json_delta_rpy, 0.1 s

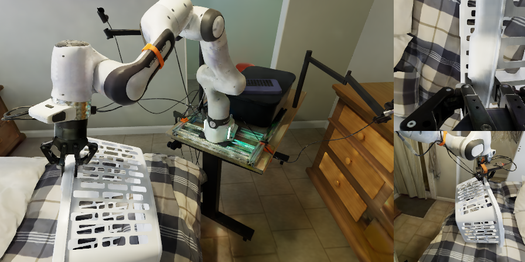R 735 -89 428, 34 -4 -94, -74 61 -29, 24. Camera 934 454 900, -69 -43 -59, -53 85 0

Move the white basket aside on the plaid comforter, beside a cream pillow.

{"arm": {"position": {"x": -0.2, "y": 0.2, "z": 12.9}, "grip": 0.00}}
